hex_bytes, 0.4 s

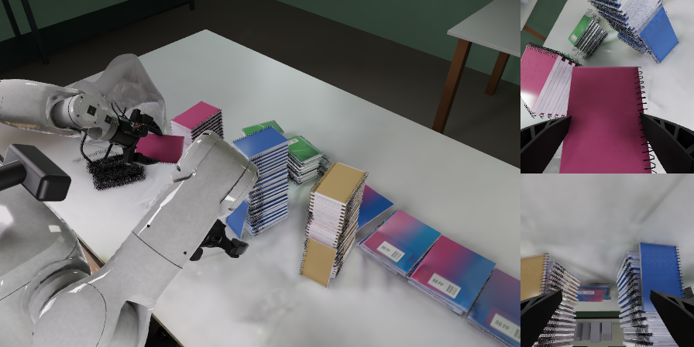R -71 898 779, 52 71 48, -68 1 73, 89. L -290 778 991, 55 72 42, -9 55 -83, 80. Camera 1038, 0 66 75, 100 1 0

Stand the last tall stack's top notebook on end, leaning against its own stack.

80080080080080080000079288A8B57E67E79DA25E
